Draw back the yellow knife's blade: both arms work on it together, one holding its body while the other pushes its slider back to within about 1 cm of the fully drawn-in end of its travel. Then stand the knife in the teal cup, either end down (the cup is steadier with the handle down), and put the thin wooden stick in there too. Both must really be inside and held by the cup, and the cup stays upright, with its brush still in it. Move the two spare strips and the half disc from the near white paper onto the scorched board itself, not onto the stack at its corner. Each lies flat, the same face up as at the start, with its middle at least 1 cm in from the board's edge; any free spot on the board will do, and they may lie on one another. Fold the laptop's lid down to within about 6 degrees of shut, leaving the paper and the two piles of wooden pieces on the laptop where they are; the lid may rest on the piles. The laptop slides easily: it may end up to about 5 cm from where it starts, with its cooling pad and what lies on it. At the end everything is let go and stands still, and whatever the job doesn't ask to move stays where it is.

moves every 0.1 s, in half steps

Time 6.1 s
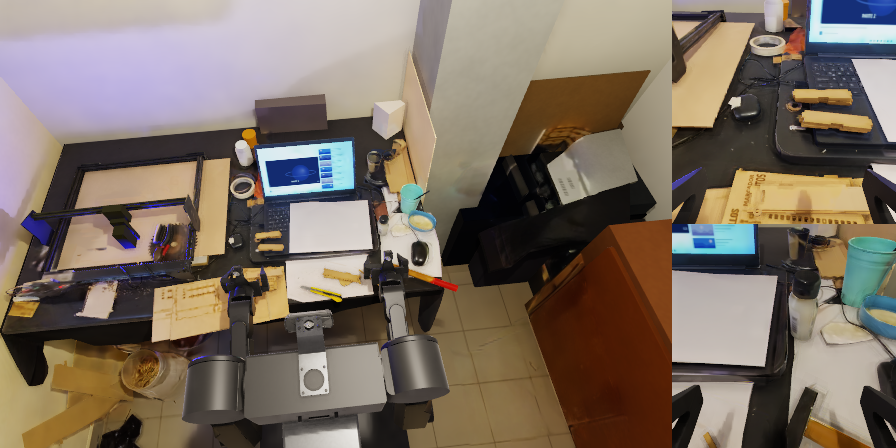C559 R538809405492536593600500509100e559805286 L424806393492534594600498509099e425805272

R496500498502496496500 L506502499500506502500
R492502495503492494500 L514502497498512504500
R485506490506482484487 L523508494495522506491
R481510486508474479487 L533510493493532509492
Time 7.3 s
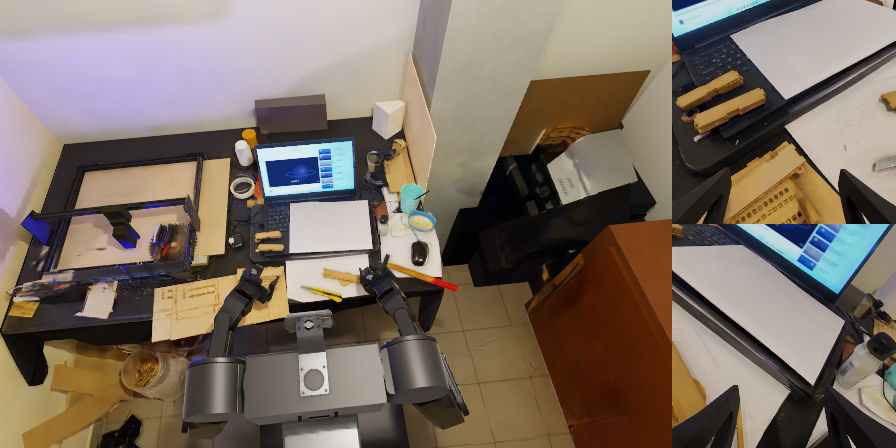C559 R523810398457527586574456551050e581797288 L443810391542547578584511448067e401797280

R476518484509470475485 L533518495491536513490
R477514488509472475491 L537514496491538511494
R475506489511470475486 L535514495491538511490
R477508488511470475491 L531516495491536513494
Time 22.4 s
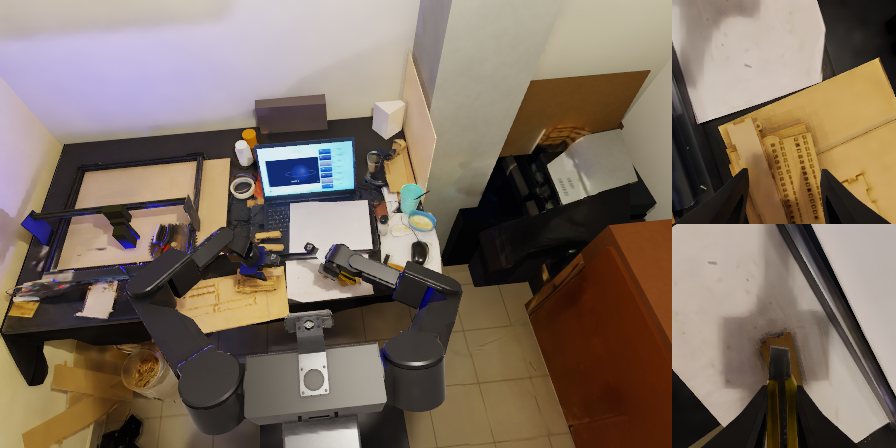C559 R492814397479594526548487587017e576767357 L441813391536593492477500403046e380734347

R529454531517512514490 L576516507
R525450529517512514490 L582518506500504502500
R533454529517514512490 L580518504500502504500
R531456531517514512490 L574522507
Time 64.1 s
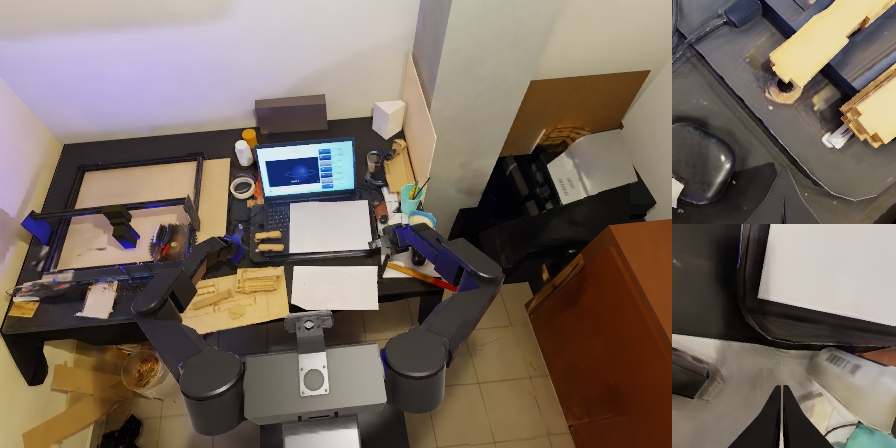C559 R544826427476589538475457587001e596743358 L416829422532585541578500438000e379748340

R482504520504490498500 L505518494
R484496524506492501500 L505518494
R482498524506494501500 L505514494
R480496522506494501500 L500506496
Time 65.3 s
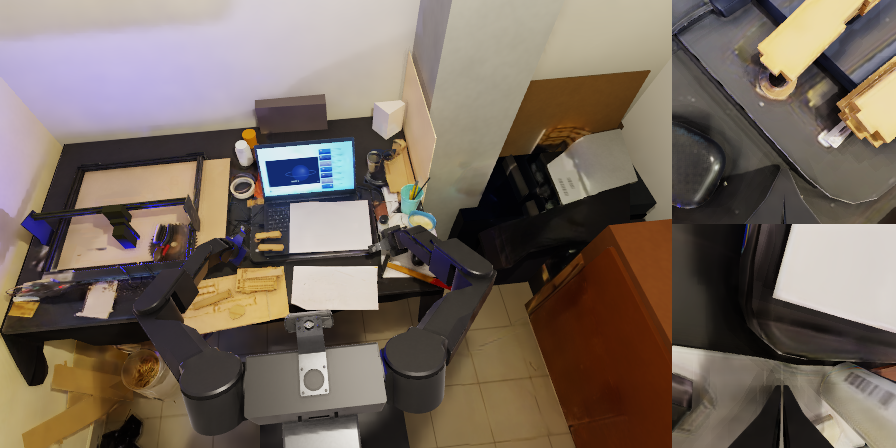C559 R544832429476589539470455584001e592745360 L416831421531586540578501437000e380749340

R481488510
R483488510
R491490509
R497490508
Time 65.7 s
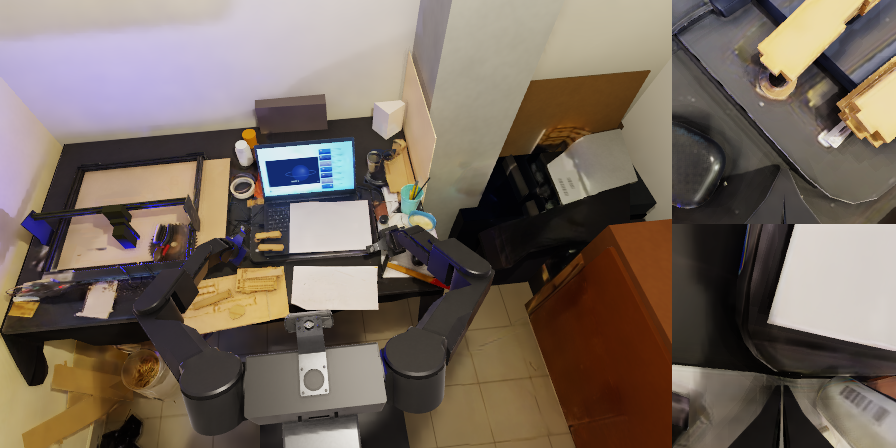C559 R542832429474589538469455584001e591745361 L416831421531586540578501437000e380749340

R501490508
R499494506
R500496504
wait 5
R490502503 L512500503
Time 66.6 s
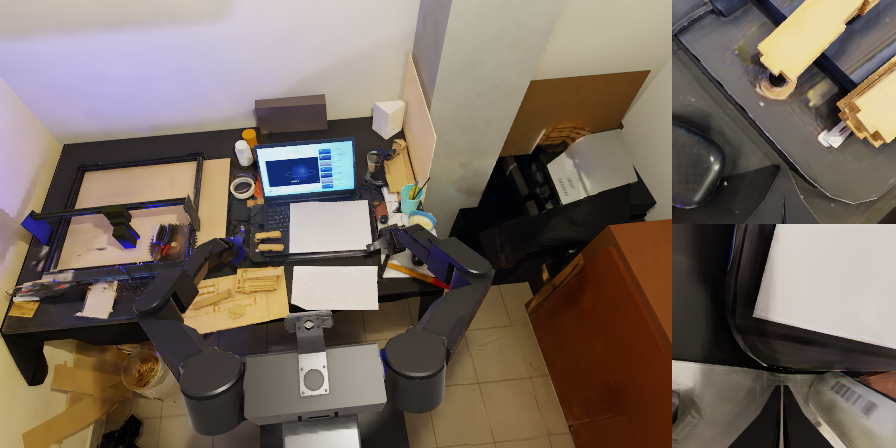C559 R542831430474588539470454584001e590745361 L416831421531586540578501437000e380749340

R479502506 L521500506
R468500503 L533500507
R464498498 L544498506
R466496497 L546494505
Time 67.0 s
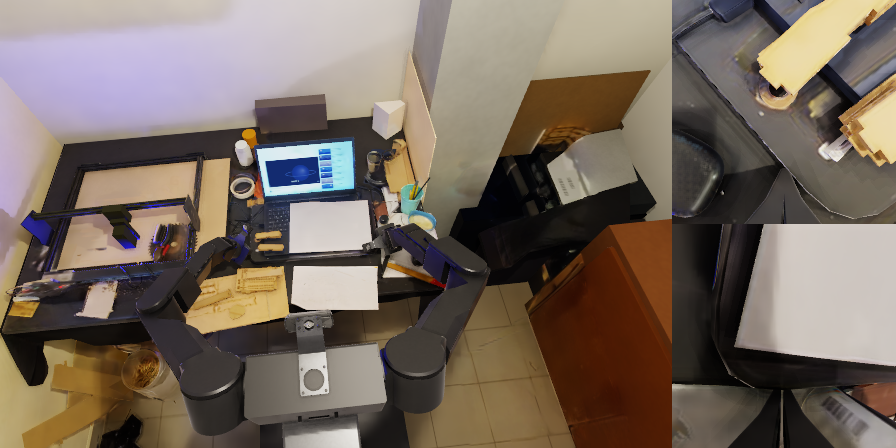C559 R539832431477589540469454583001e588745362 L417831422528587540579502439000e381749341

R458494494 L552492503501504494500
R452494493 L562492502501506492500
R444494492499496506500 L570490503501506492500
R437492490499494508500 L578490504501508492500
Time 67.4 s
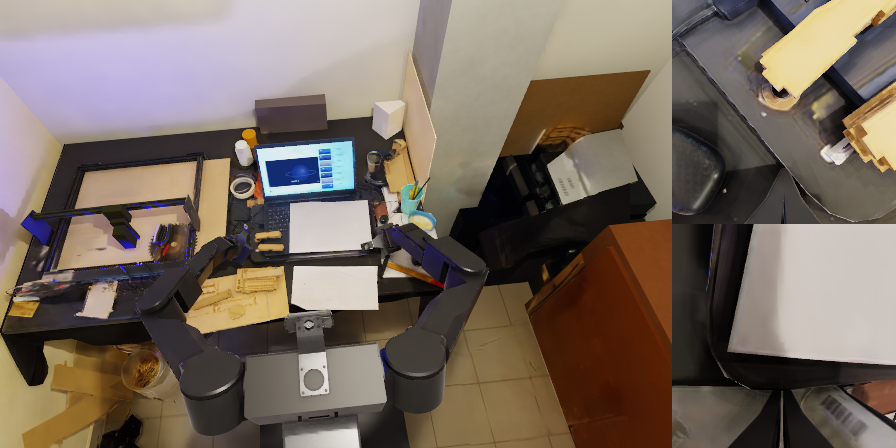C559 R539832432481589540470455584001e588746363 L417831423525588540580504441000e381750341

R427492489499492510500 L588490503503510490500
R424492478499492510500 L588490507503510490500
R419494468499492512500 L588490507503512488500
R414494453499488514500 L587488513501514488500
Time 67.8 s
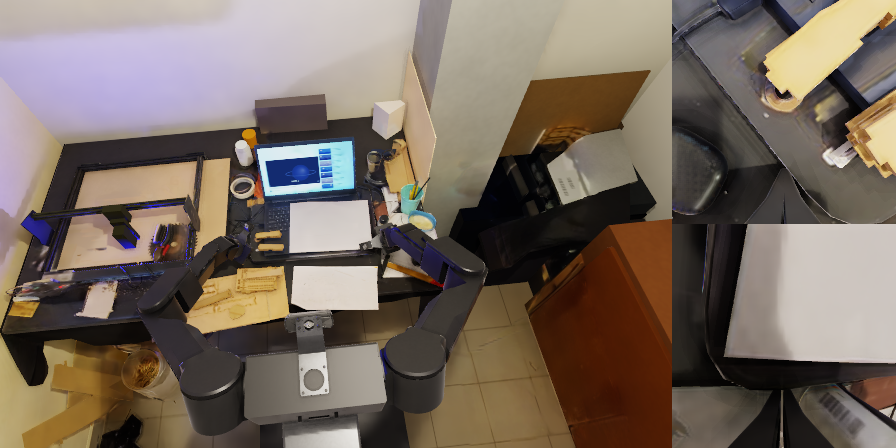C559 R539831432484589542471455584001e588746362 L417831423524589540581504442000e382750341

R410496439496486516500 L587488517501514488500
R405498426494486516500 L586488523503512488500
R402502418494484516496 L588486523503514486500
R402504414494482518500 L588484523503514486500
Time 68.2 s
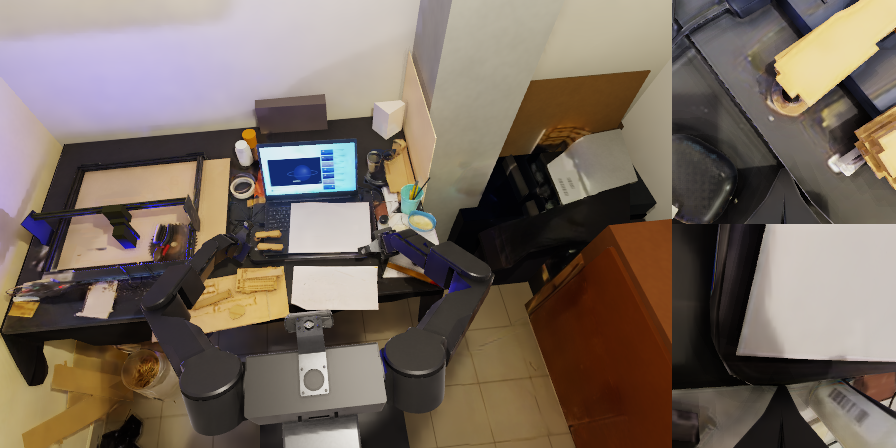C559 R538830427486588545472453584000e591747359 L416832426523589540582504442000e384750343

R402508412492482517500 L586482523503514488500
R405508422490482517500 L589482519503514488500
R407510424490482517500 L591482517505514486500
R409510425490484515500 L593482517505516486500
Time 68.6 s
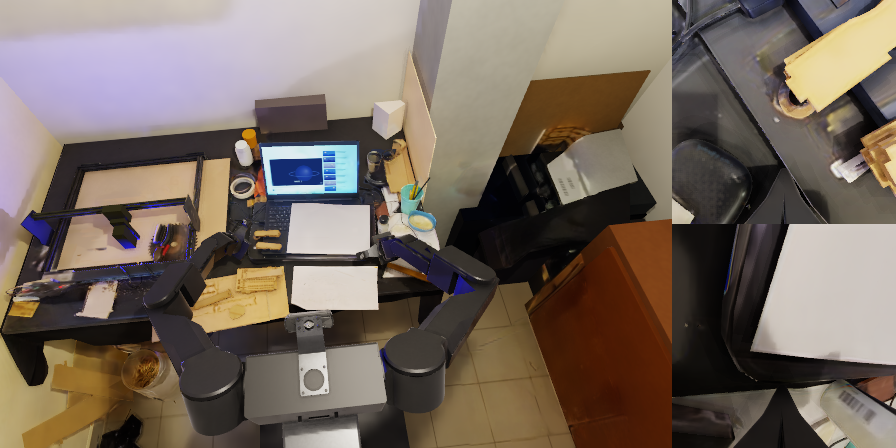C559 R537829422485587546473451583000e594748357 L415832427523589540582504443000e385749345

R411512425488484515500 L593482515503516486500
R415514427488482515500 L593482515503516488500
R459518448493490507500e499526488 L587482517503514488500
R490518459494498501500e508520483 L581482516503514488500
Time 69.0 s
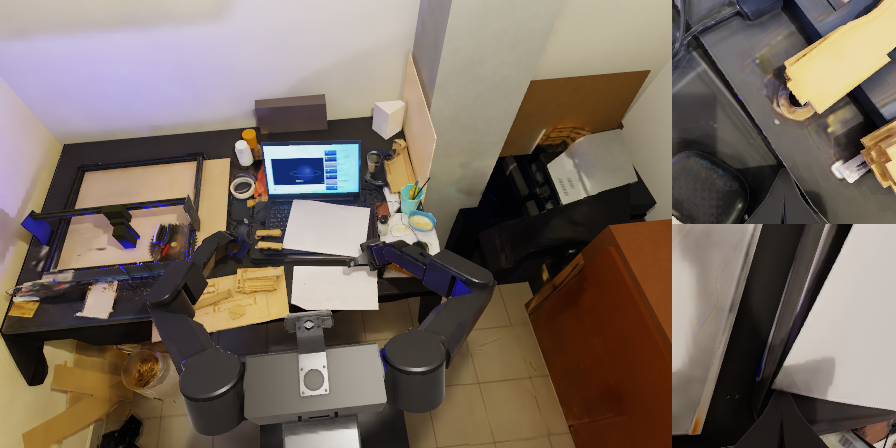C559 R525828415476587543470451582000e593751356 L416832428525589539581503442000e386749346

R494518457494498501500 L579482516505512488500
R492516459494496501500 L577484516505512490500
R496516463494496501500 L577484514503512490500
R499518470494498501500 L575482513503512490500
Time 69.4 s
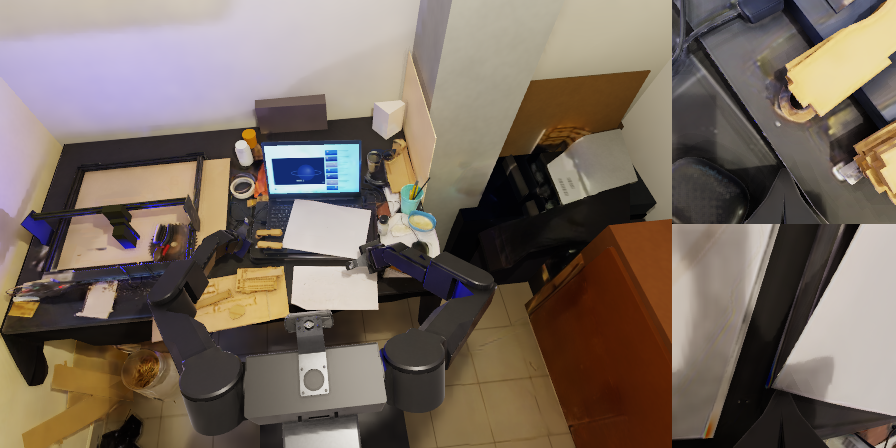C559 R524828413475587543470451582000e593752355 L417832429525588539581503441000e387749347

R501518472494498501500 L575484511505512490500
R501518474494498501500 L573484511505512490500
R501518474494498499500 L575484509503512490500
R502516478 L575484509503510490500
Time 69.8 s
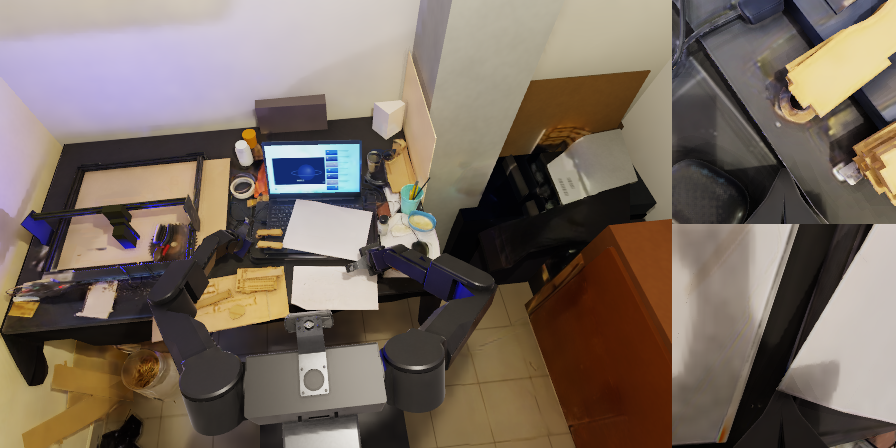C559 R524830411475588541469453583000e594753355 L417832429525588539581503441000e387749347

R499506488 L573484509503512490500
L573484509503512490500
L566484506503510490500
L556486506503508492500
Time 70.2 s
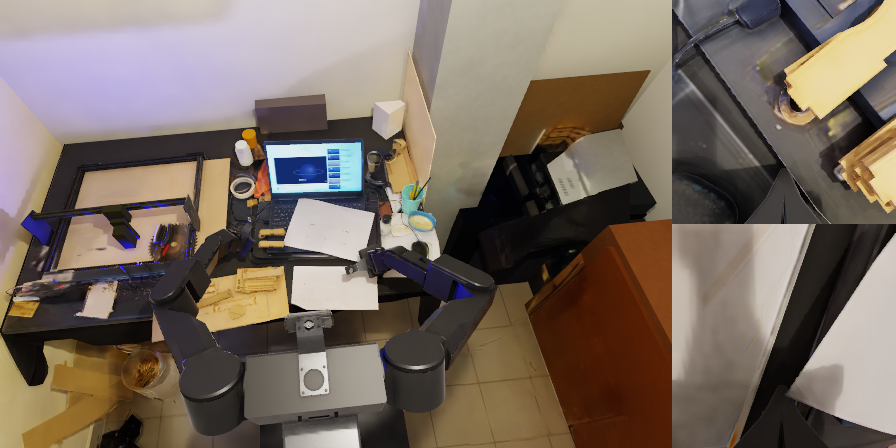C559 R524831410474588540469453583000e594753354 L420831430527588539580502440000e388749347

L552486505503508492500
L552486505503508492500
L550486505503508492500
L550486505503508492500
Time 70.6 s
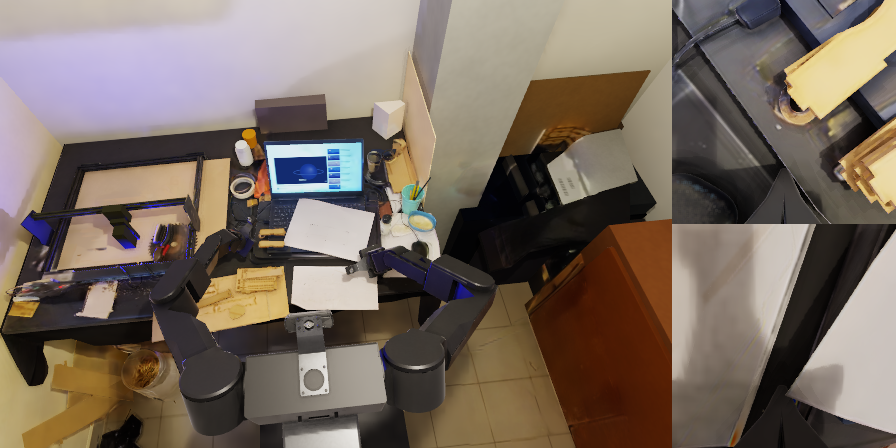C559 R524831410474588540469454583000e594753354 L420831430527588539580503440000e388749347

L550486505503508492500
R508498499 L536490504503508492500
R519496496 L524492502503508492500
R530478499 L508494503503506494500
R534462499 L492494501
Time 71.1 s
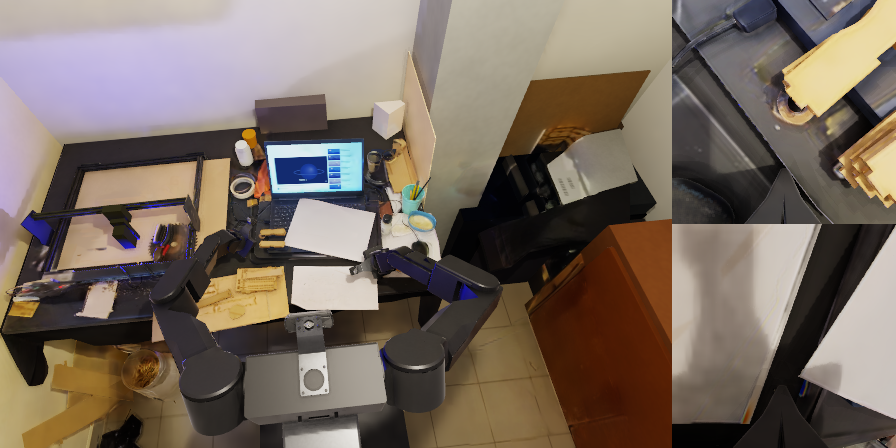C559 R529830408475589538469455584000e597751353 L420831430531587539578501438000e388749347

R533444511 L490492503505496494500
R529426529 L487492507509490493500
R535440554506502503500 L485496511511488493500
R542466564 L485500511507488493500
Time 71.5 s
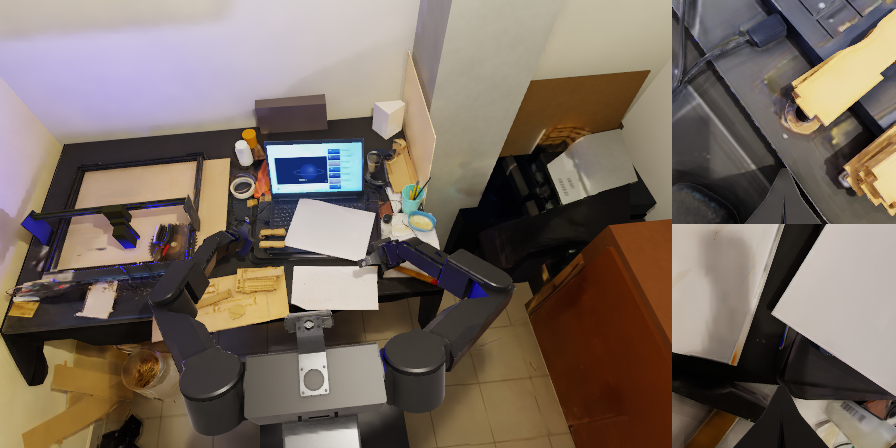C559 R534820411473588538468455583000e602744352 L421830432532583545580501440000e388750347

R541488556 L481500510505490494500
R550498561502506496500 L480504518502492498500
R550498563 L482506524500492500500
R544500559 L482506522498494500500
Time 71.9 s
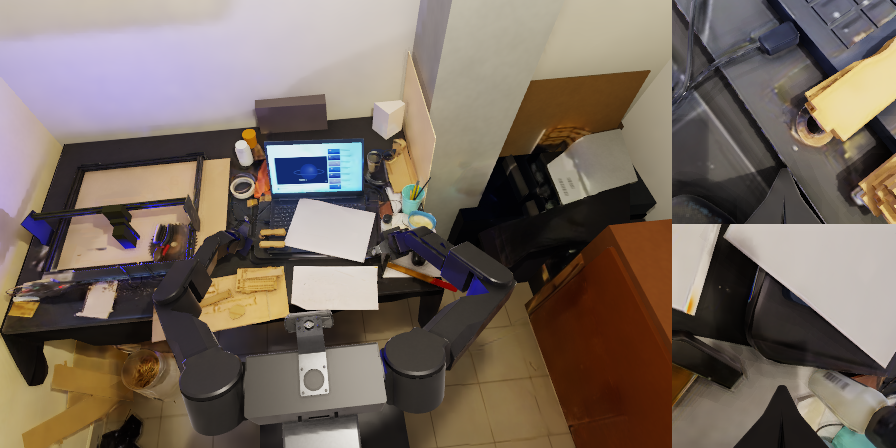C559 R543819421473588539469454583000e601741354 L421832434534582547581500442000e390751348

R526518545 L482498522
R505536533 L482496522502494502500
R497540526 L482494520502494502500
R500536518 L483496512
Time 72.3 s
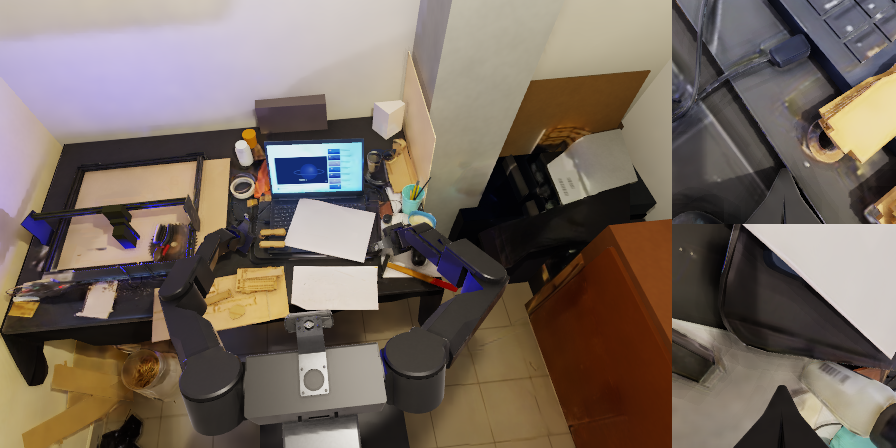C559 R545823427474588540469453583000e598742356 L421832437534581547582499443000e393751350

R503530512 L483494510
R501530506 L483494506
R498530502 L483496506
R496528500 L483496506
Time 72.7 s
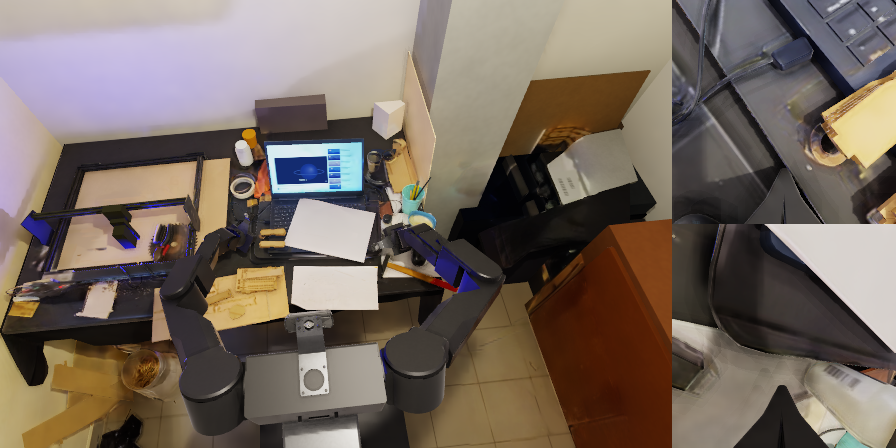C559 R545826428474588540470453583000e596743357 L421831437534581548582499443000e394751351

R496526500 L483496506
R496526502 L484496502
R496528500 L486498501
R496522500 L488500499
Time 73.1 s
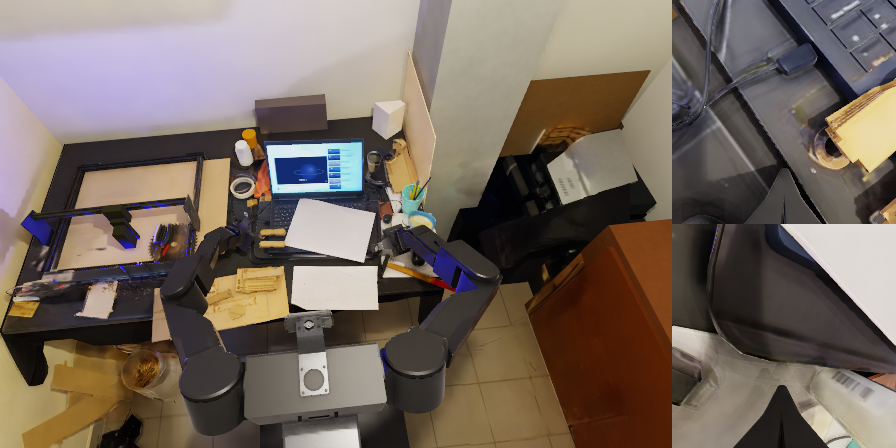C559 R545829429474588540470453583000e595744358 L420831438534581548582500443000e394750351

R496516498 L492500499
R496512500 L494500499
R496510500 L494500499
R496510500 L494500499
R496510500 L494500499
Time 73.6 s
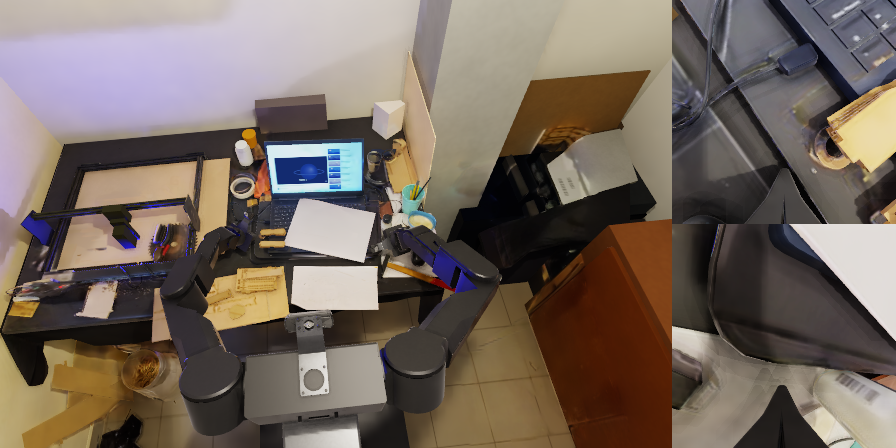C559 R545830429474588540470454583000e595745358 L420831438533581548582500443000e394750351

R496510498 L494500499
R498506498 L494500499
hold
hold
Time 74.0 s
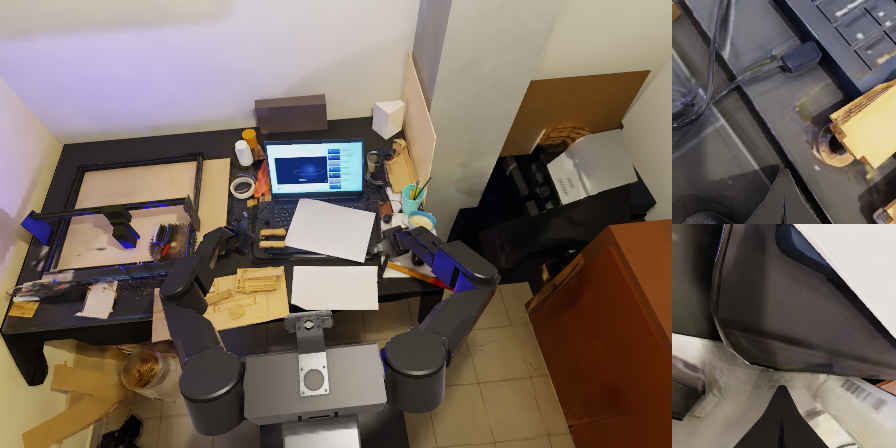C559 R545831428475588539469454583000e594745358 L420831438533581548583500444000e393750351

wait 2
R495500510 L504502500
R490502515 L510502501
R486498517 L516502502
R484496515 L526502501
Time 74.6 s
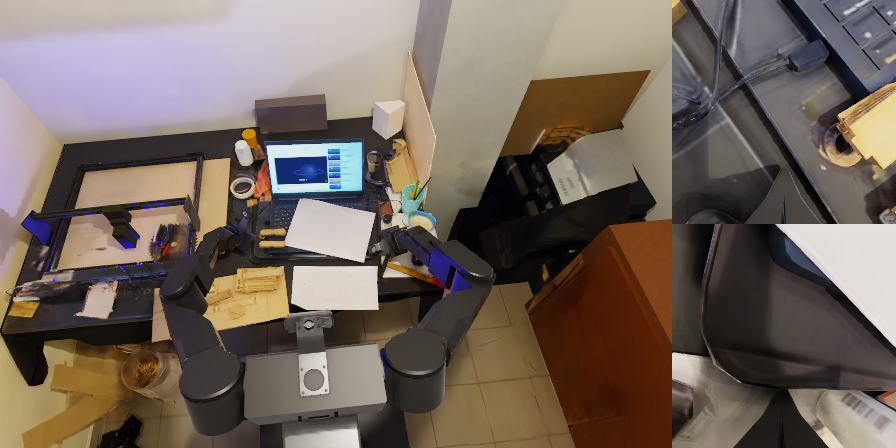C559 R543832429474589539469454584000e592746359 L419831438532581549583500445000e393750351

R481490512 L534500501
R475486510 L546498501
R461486506 L556496500
R451484503 L564496500500504496500
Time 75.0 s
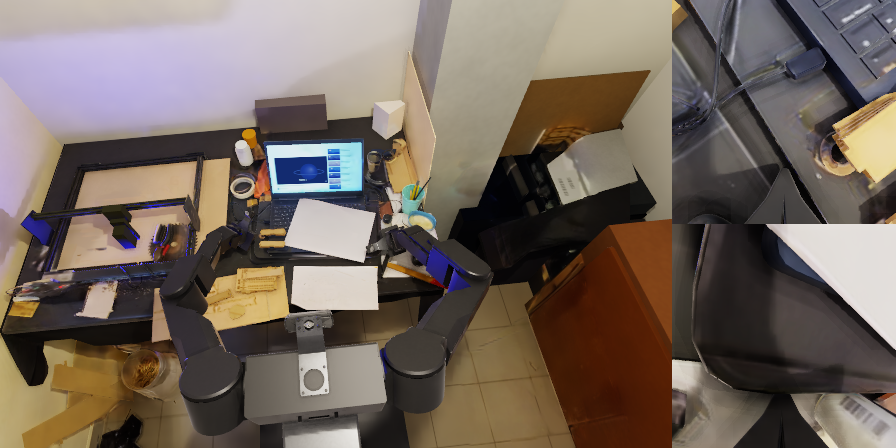C559 R543833430478589539469456584000e590747360 L420830439529582549584503446000e394750351

R442484500501496506500 L570496501501506494500
R432484499501496508500 L578496500499508492500
R416482498501494508500 L587494499499508492500
R400478498501492510500 L599492500501510492500
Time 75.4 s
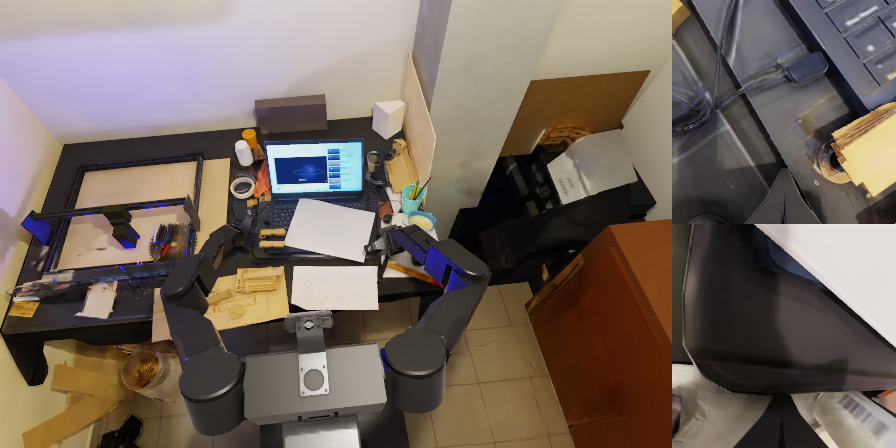C559 R543833430484590540471457585000e590747361 L420830439524584549586505449000e394750351

R398478490503490514500 L595490499503512488500
R397480482502488516500 L593492497501514486500
R392480471502486518500 L589492497501514486500
R389480463500484520500 L587492497501514486500
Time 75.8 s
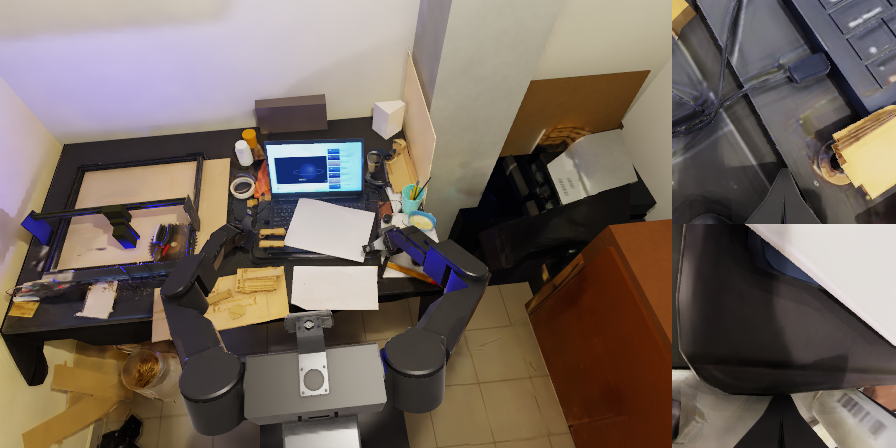C559 R543833430487590542472456585000e589748360 L420830440523584549586506450000e394750351

R389480463498484520500 L587492497501516486500
R391482463498484520500 L587492497501516486500
R391484461498482520500 L585492496501514488500
R390486459498482520500 L585492496501514488500
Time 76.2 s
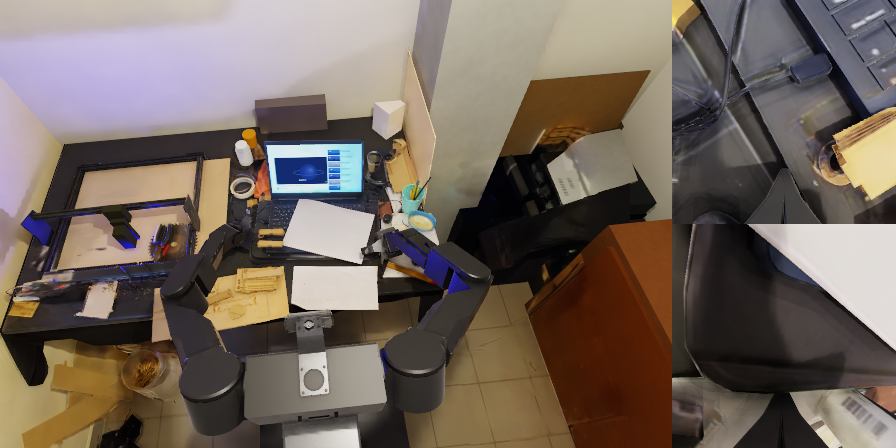C559 R542832428486590542472456585000e591748359 L419830440523584549586505450000e394750351

R391486461498484520500 L587492497501516486500
R391488461496484520500 L587492495501516486500
R392488457496482520500 L585492494501516488500
R392488457496482518500 L585492496501516488500
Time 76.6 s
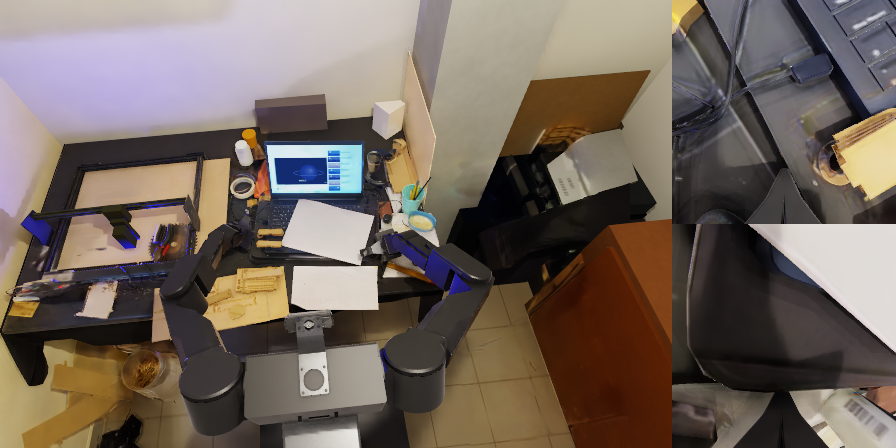C559 R541832426486589543472455585000e592749358 L418830440523584549587505450000e394750351

R393488461496482520500 L589492497501516488500
R397490466496482520500 L589492495501516488500
R399490468496484520500 L591494495501516488500
R399490468496484518500 L591492495501516488500
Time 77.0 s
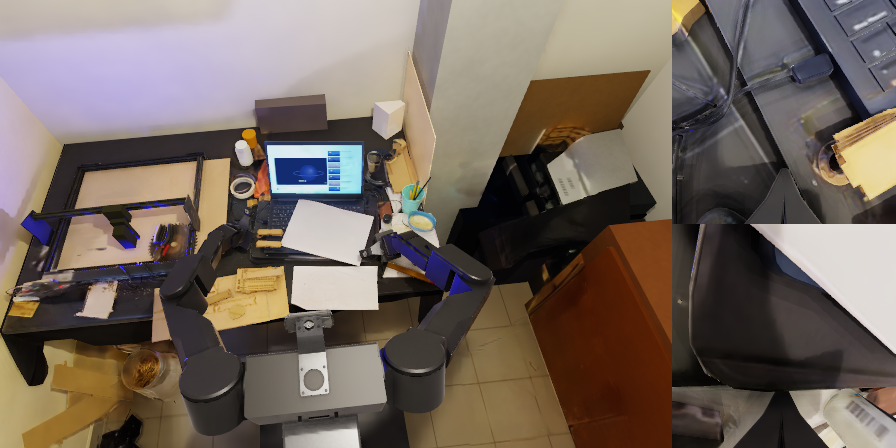C559 R540832425486589542472455585000e592749358 L418830440523584549587505450000e394750351

R399490468496484518500 L591492495501516488500
R399490468496482520500 L591492495501516488500
R399490468496482520500 L591492495501516488500
R398490470496484518500 L591492495501516488500
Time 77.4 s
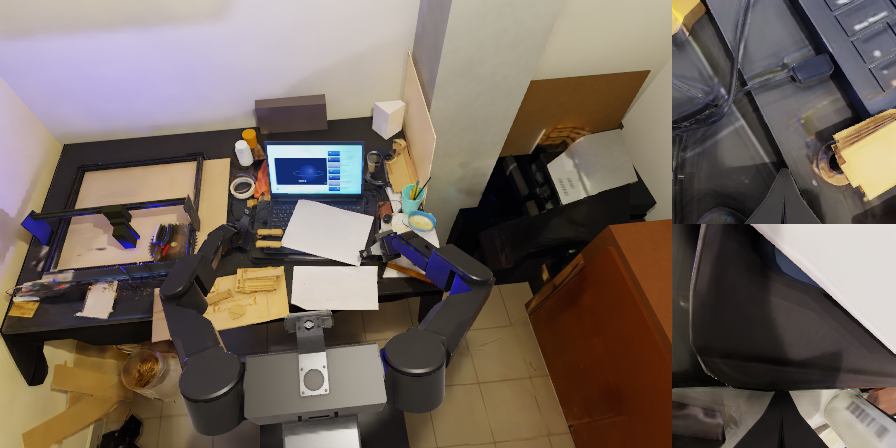C559 R540832425486590542472455585000e592749358 L418830440523584549587505450000e393750351

R398490470498484518500 L593492495501516488500
R398490470496484518500 L591492495501516488500
R398490470496482518500 L593492495501516486500
R398490470496482518500 L593492495501516486500
R395490467498484518500 L595492495501516488500
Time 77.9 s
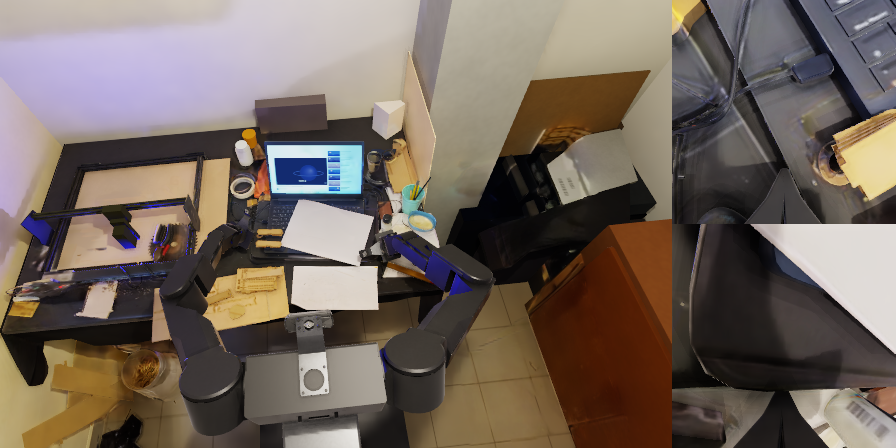C559 R540832425486589543472455585000e592749358 L418830440523584549587505450000e393750351

R391488465498484518500 L597492496501516488500
R386490455496482520500 L595492495501516486500
R385490448496482520500 L595492495501516486500
R383490444494482520500 L595492495501516486500
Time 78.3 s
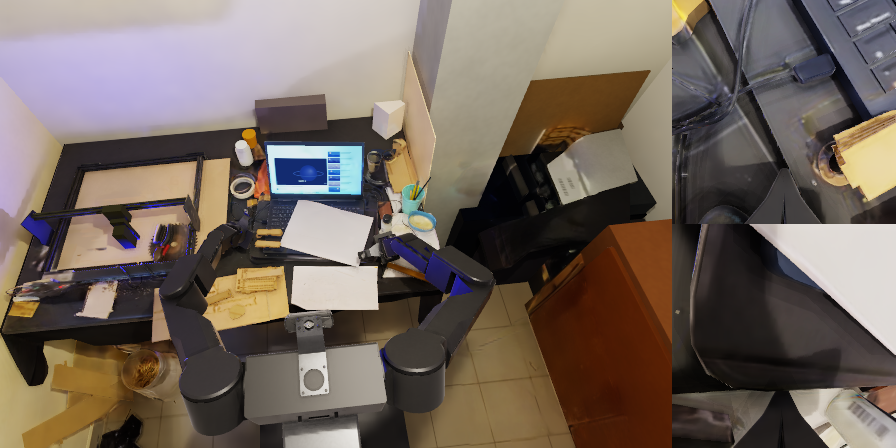C559 R539831423487589543472455585000e593750357 L417830440522584550587506451000e393750351

R383490446494480521500 L597494496501518486500
R386490451496480522500 L599494496501518486500
R387490449496482520500 L599494496501518486500
R385492446496482520500 L601494496501518486500
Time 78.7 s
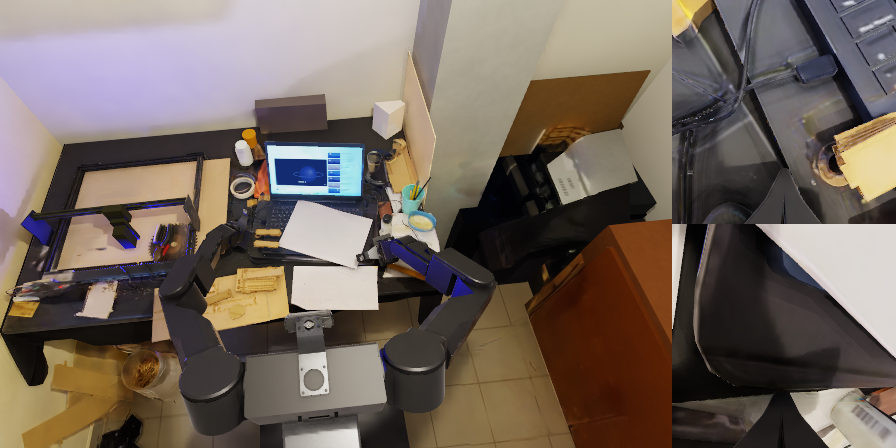C559 R537831421487589544473454585000e593750356 L416830440522584550587506451000e393750351

R387492449494480520500 L601494496501518486500
R392492451494480520500 L601494494501518486500
R394492451494482520500 L597494494501518486500
R396492454494482520500 L599494494501518486500
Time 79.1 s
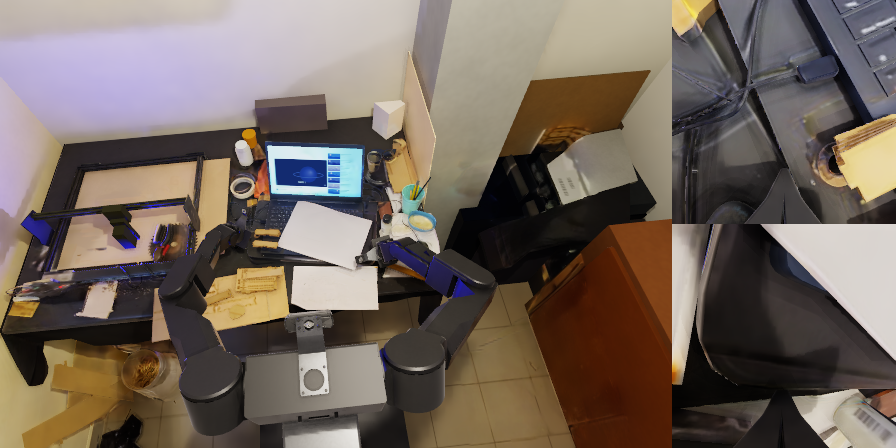C559 R536831420487589544472454585000e594751356 L416830440522584550587506452000e393750351

R400492458494482520500 L601494494499518486500
R401492460494482520500 L601494494499518486500
R401492460494482520500 L601494494501518486500
R401492460494482520500 L601494496501518486500
